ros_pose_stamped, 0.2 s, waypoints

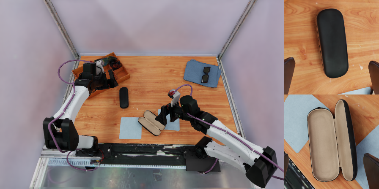R 172 -81 156, 44 72 -53, 64 -67 -38, 88. L 349 224 174, 65 -31 -70, -4 -93 37, 88. Camera -166 12 957, 50 2 -87, 2 -100 -1
right_pose: {position: {x: 0.1716, y: -0.0815, z: 0.1556}, orientation: {x: -0.842, y: -0.238, z: -0.357, w: 0.328}}
right_gripper: {position: 0.0878}
left_pose: {position: {x: 0.3485, y: 0.2237, z: 0.1739}, orientation: {x: 0.920, y: 0.049, z: 0.342, w: 0.185}}
left_gripper: {position: 0.0876}

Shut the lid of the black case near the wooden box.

finished: true
